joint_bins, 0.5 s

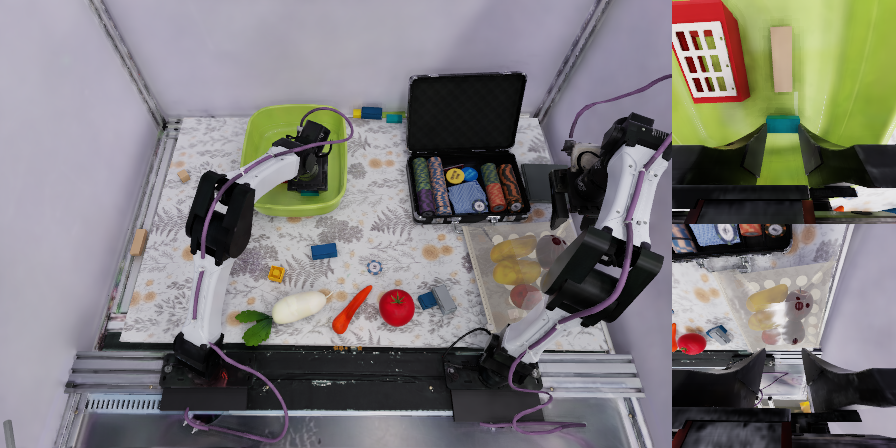R joints -30 97 96 -80 -5 -29, 267 -455 199, 19 1 -98, 0 -100 -1, 59. L joints -27 130 102 -36 -12 -23, 471 104 37, 48 0 -88, 0 -100 0, 50. Camera -182 6 950, 51 2 -86, 1 -100 -2

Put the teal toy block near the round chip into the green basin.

128 128 128 128 128 128 168 127 128 129 126 127 127 105
